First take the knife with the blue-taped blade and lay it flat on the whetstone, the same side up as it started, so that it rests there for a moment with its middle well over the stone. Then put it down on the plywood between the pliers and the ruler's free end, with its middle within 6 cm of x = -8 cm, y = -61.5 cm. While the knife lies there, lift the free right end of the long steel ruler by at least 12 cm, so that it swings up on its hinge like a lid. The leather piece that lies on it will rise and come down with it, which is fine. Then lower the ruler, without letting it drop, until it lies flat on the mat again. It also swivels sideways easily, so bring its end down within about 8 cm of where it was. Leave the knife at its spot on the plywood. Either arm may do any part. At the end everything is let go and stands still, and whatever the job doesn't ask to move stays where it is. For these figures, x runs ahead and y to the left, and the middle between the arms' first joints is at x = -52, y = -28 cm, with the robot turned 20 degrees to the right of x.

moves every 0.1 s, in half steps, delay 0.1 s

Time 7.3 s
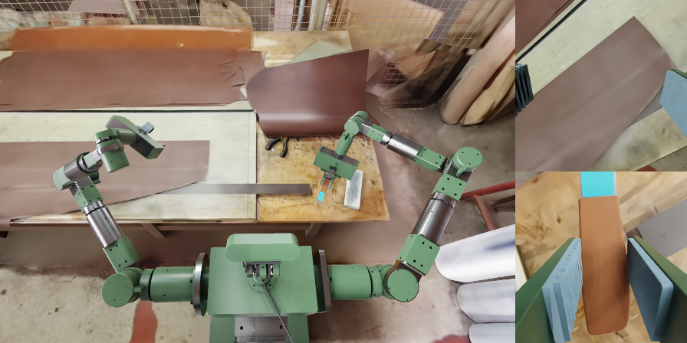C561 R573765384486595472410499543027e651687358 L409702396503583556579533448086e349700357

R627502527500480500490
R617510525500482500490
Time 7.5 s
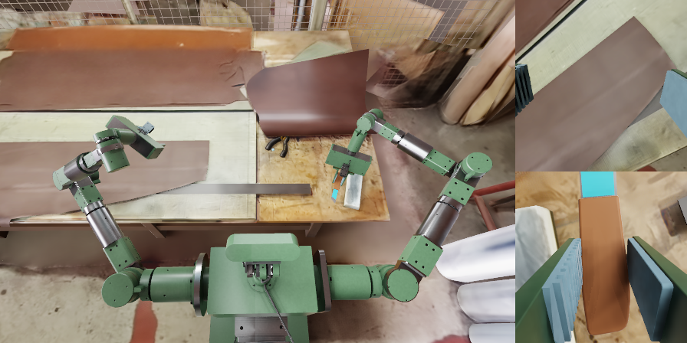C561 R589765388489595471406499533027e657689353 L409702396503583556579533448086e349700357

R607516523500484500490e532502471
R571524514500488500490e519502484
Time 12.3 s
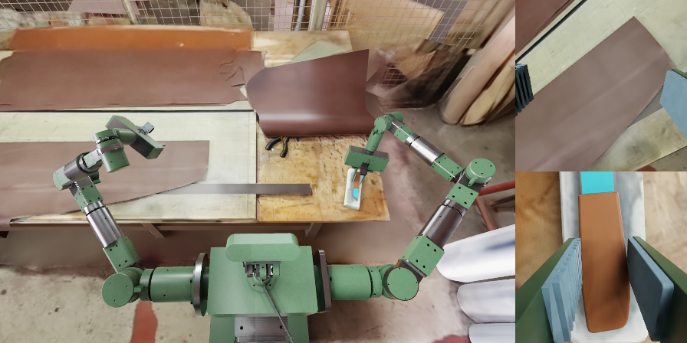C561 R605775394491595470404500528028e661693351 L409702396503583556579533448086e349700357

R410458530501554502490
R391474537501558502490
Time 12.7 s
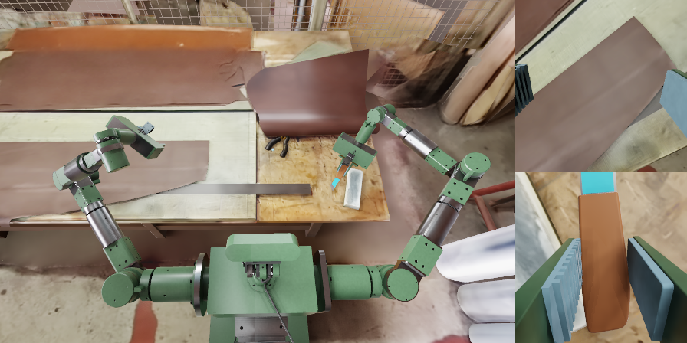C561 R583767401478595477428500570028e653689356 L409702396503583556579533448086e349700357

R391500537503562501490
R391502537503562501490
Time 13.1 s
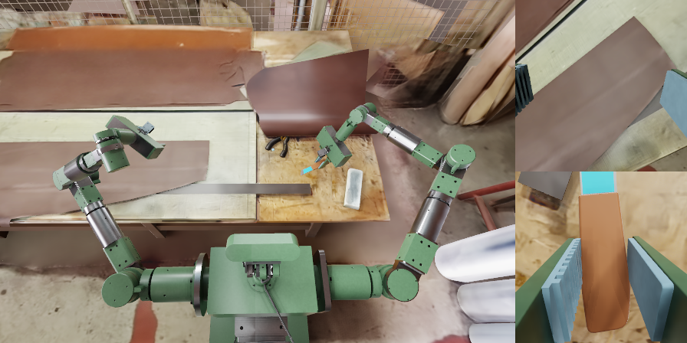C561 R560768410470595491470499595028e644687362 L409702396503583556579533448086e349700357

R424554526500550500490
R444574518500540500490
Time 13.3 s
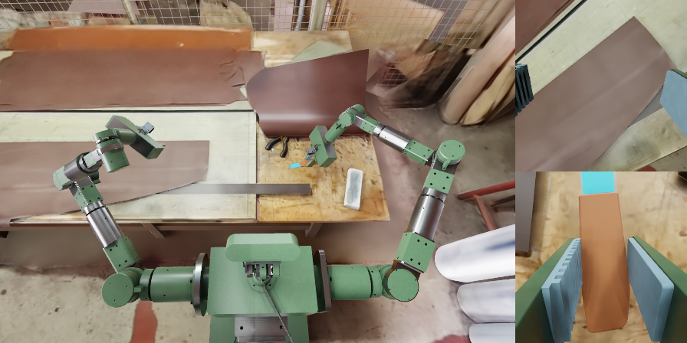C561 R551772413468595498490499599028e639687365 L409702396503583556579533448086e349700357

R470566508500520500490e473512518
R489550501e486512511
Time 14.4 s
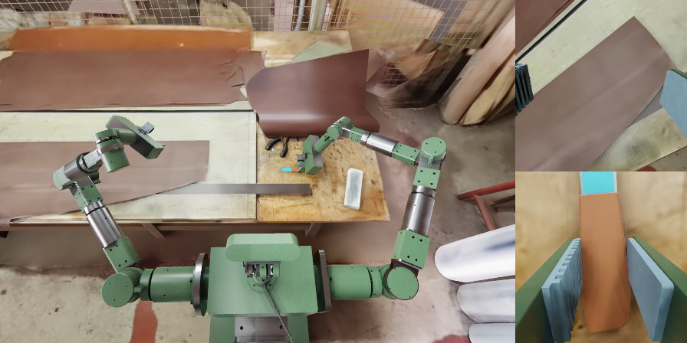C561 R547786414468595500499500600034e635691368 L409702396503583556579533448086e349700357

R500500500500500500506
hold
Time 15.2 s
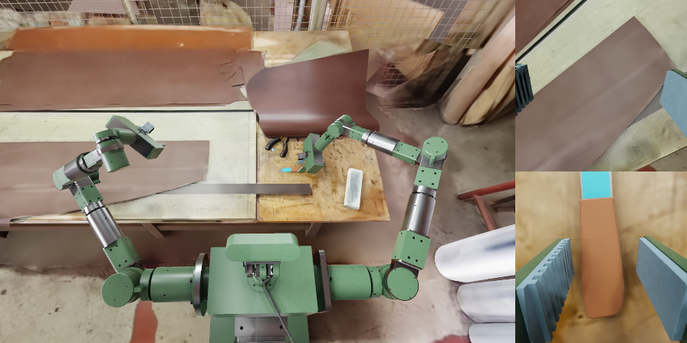C561 R548782414469595500499499600041e635688367 L409702396503583556579533448086e349700357

R489436445502500495515
R484460417501500493515
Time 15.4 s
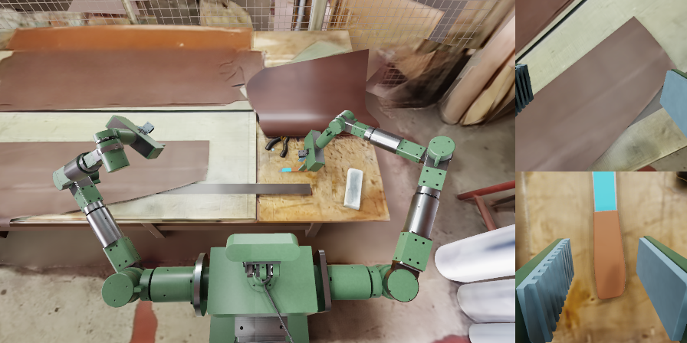C561 R546772409470595501499499600050e636681365 L409702396503583556579533448086e349700357

R481484407501498493512
R484504408501500493507
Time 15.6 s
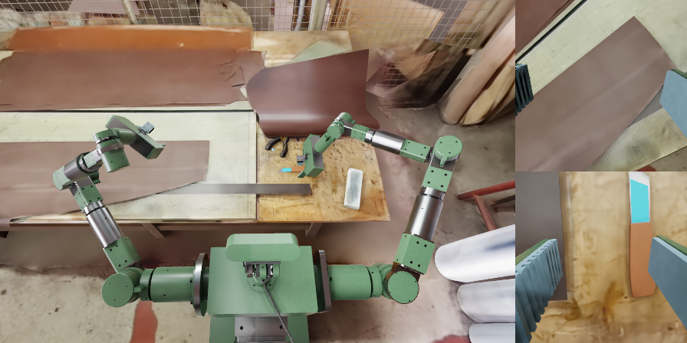C561 R545770400472596500499500600058e636677363 L409702396503583556579533448086e349700357

R489506432500500496506
R492504457
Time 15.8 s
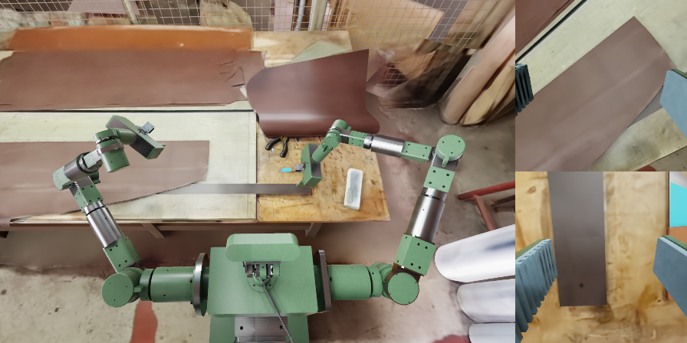C561 R543771389475597500499500600064e635674361 L409702396503583556579533448086e349700357

R496502482
R499500494
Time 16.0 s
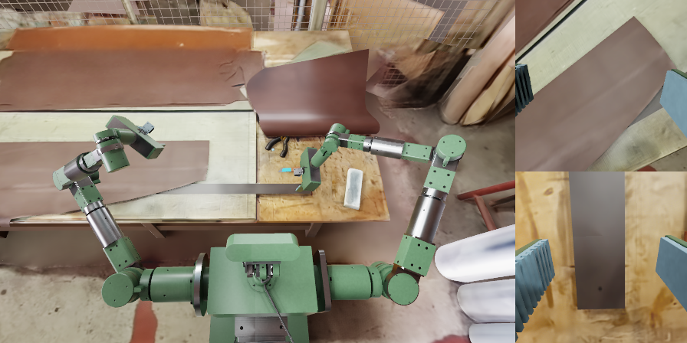C561 R542772387475597500499500600065e634673361 L409702396503583556579533448086e349700357

hold
hold
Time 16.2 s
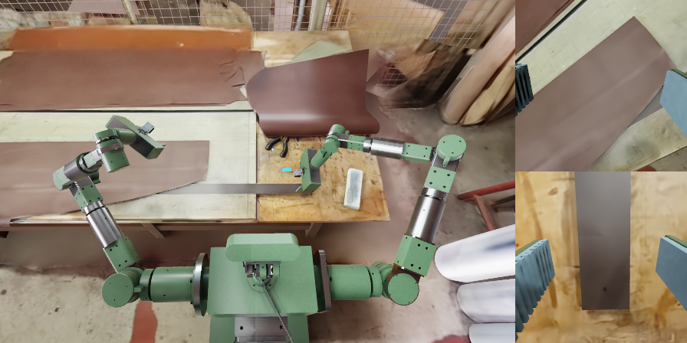C561 R542771387475597500499500600065e634673361 L409702396503583556579533448086e349700357

hold
R498516501
R495532503
R496550502
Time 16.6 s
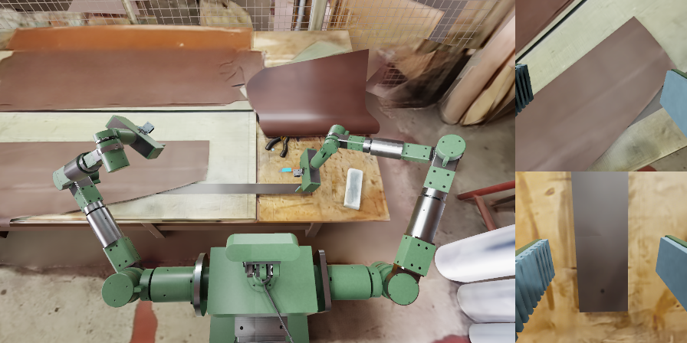C561 R542774388475597500499499600065e634674362 L409702396503583556579533448086e349700357

R498560501
R498550501
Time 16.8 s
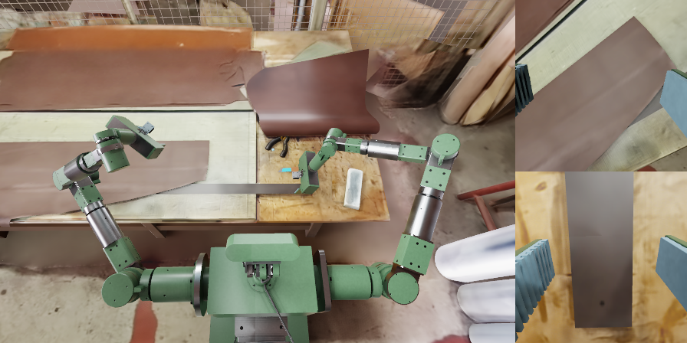C561 R542780388475597500499499600065e633676364 L409702396503583556579533448086e349700357

R499534498
R499516498499500498464
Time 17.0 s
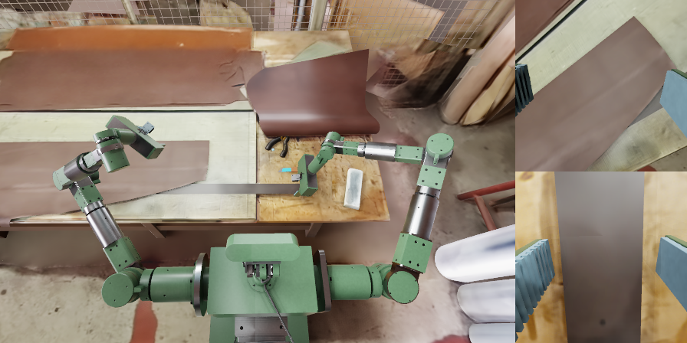C561 R542784388475597500499499600065e632678365 L409702396503583556579533448086e349700357

R500506500499500498464
R500502500500500500480
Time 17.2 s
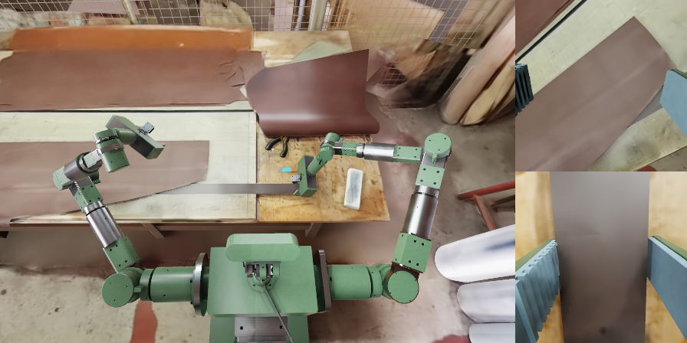C561 R542785388475597500499500600048e631679365 L409702396503583556579533448086e349700357

R500500500500500500483
R500500500500500500483
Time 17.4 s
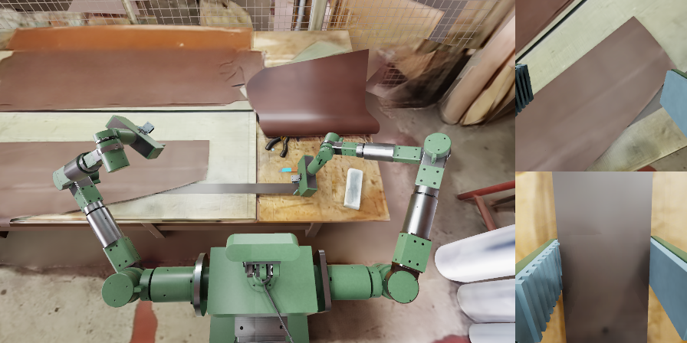C561 R542785388475597500499500600048e631678365 L409702396503583556579533448086e349700357

R500500500500500500483
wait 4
R500490500
R500480500
R500460500501500497490
R500442500
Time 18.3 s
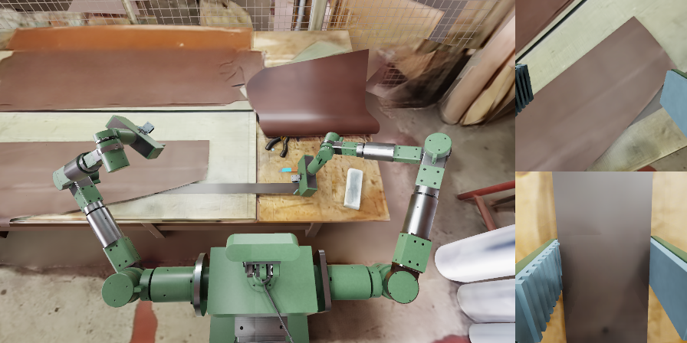C561 R542782388476597500499500600048e631676364 L409702396503583556579533448086e349700357

R500426500502500495490
R498416501501500493490
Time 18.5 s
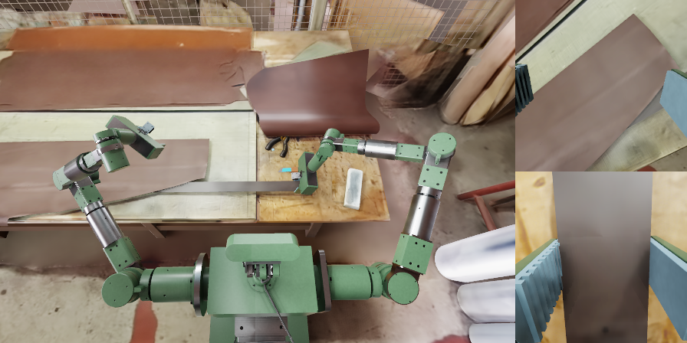C561 R542774387478598500499500600048e631672363 L409702396503583556579533448086e349700357

R496412502501500493490
R496412500500500496490
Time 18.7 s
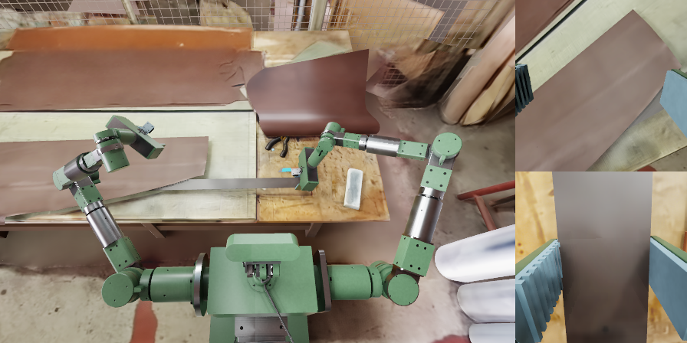C561 R542765387481598500499500600048e630668360 L409702396503583556579533448086e349700357

R496422500500500496490
R496430502
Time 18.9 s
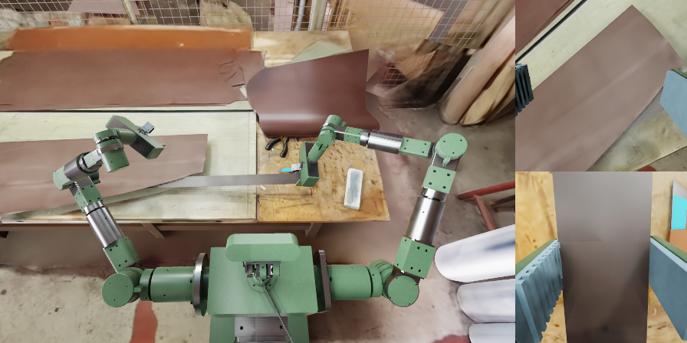C561 R541757387482598500499500600048e629664358 L409702396503583556579533448086e349700357

R496452502501500497490
R497468499
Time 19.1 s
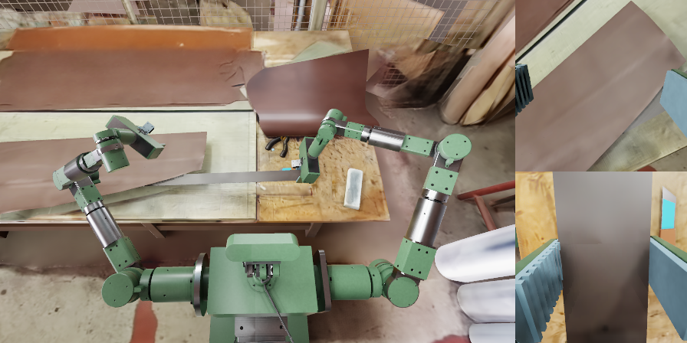C561 R541753387483599500499500600048e628662357 L409702396503583556579533448086e349700357

R500484500
R500494500
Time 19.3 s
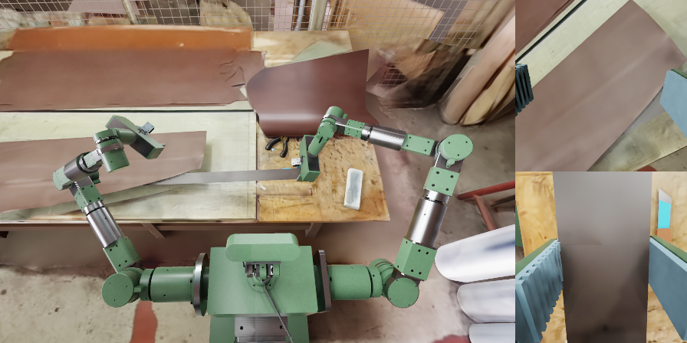C561 R541750387484599500499500600048e628661356 L409702396503583556579533448086e349700357

hold
hold
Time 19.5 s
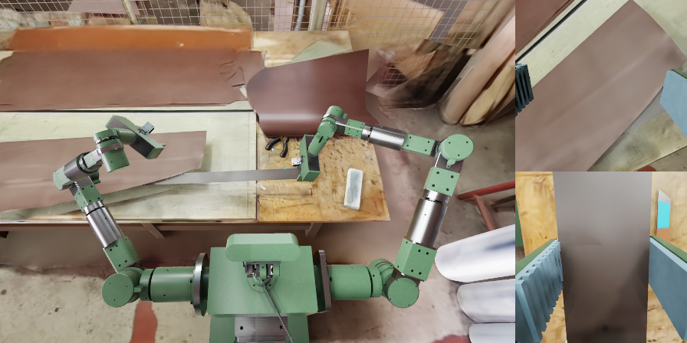C561 R541750387484599500499500600048e628660356 L409702396503583556579533448086e349700357

R499506503
R500514504
R502538504
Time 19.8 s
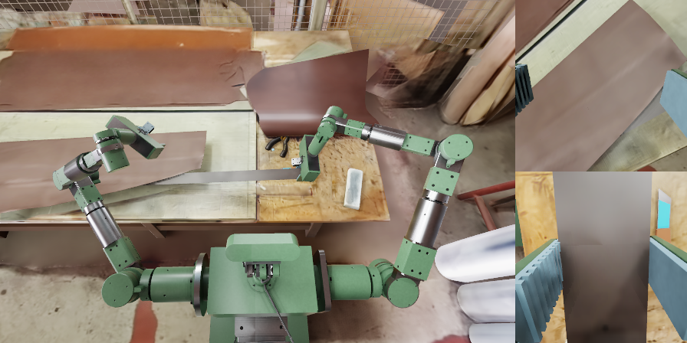C561 R541751388484599500499500600048e628661357 L409702396503583556579533448086e349700357

R503556501499500503490
R504570498498500505490
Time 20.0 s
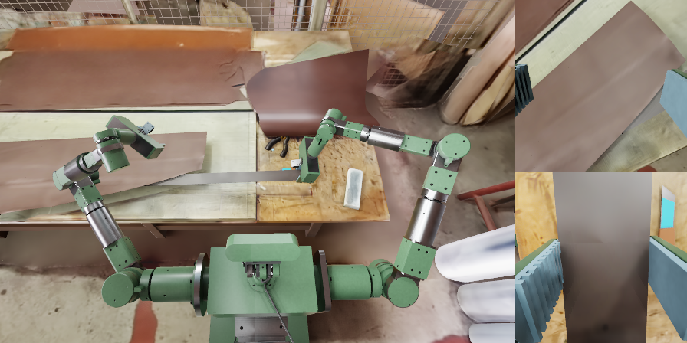C561 R541757388483599500499500600048e628664359 L409702396503583556579533448086e349700357

R504578500501500506490
R504580500500500504490
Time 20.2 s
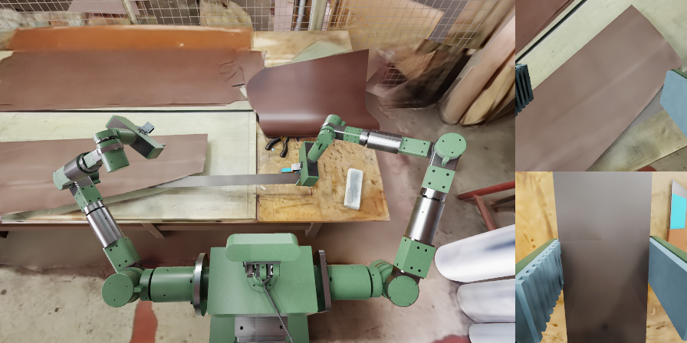C561 R542766388481598500499500600048e629668361 L409702396503583556579533448086e349700357

R504578498498500505490
R502568499
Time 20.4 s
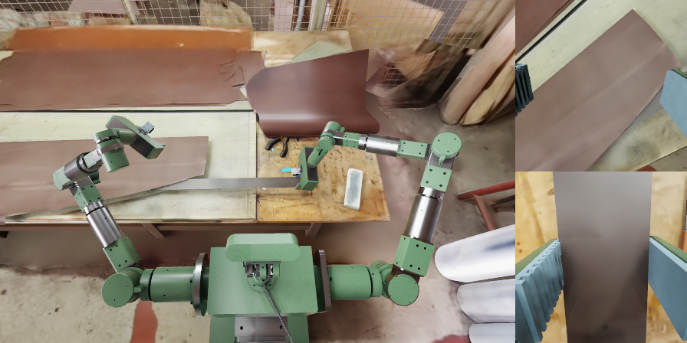C561 R542772388480598500499500600048e630671362 L409702396503583556579533448086e349700357

R502558499500500504490
R500542500
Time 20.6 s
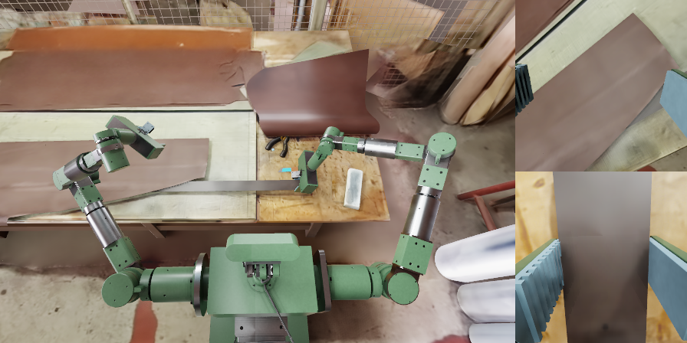C561 R542780388477597500499500600048e631675364 L409702396503583556579533448086e349700357

R502532499
R500522500
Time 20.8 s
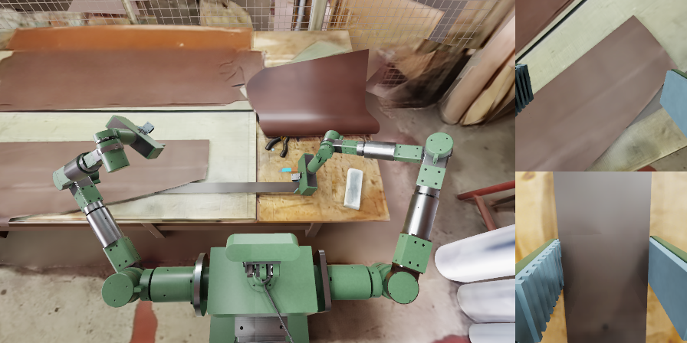C561 R542783388477597500499500600048e631677365 L409702396503583556579533448086e349700357

R499516498
R499508498
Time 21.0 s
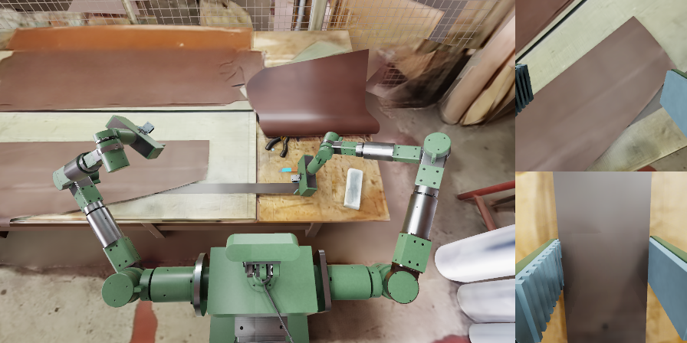C561 R542784388477597500499500600048e631678365 L409702396503583556579533448086e349700357

R500506500
hold
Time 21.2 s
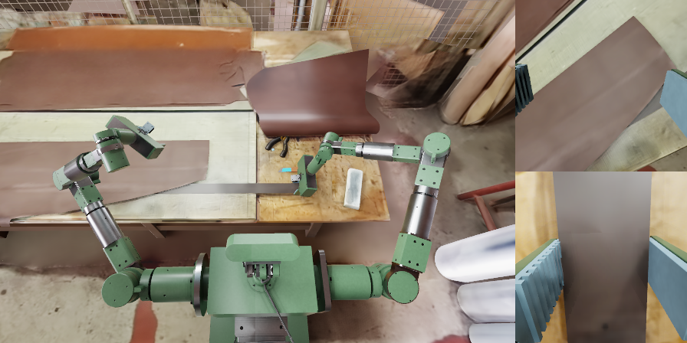C561 R542784388477597500499500600048e631678365 L409702396503583556579533448086e349700357

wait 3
R500500500499500503519
R500500500499500503519
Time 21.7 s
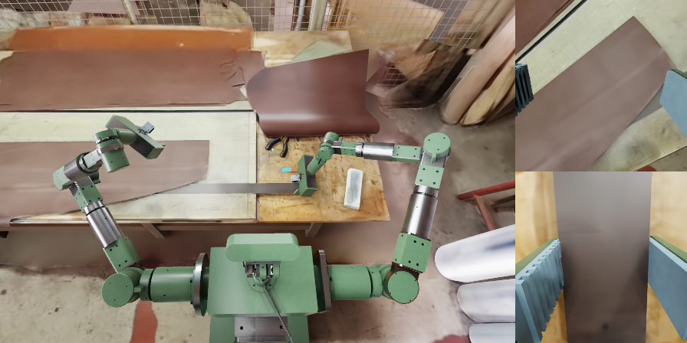C561 R542785388476597500499500600056e631678365 L409702396503583556579533448086e349700357

R500500500500500500510
hold
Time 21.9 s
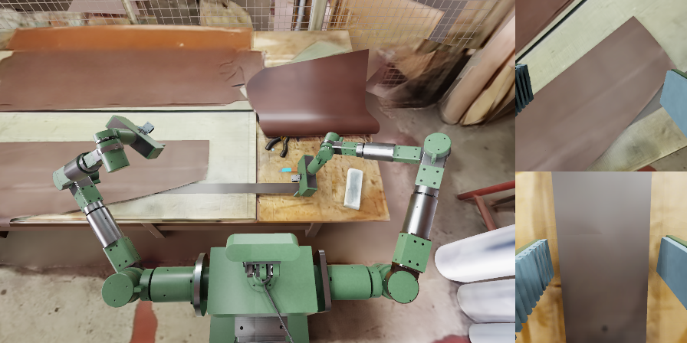C561 R542785388476597500499500600066e631678365 L409702396503583556579533448086e349700357

hold
hold
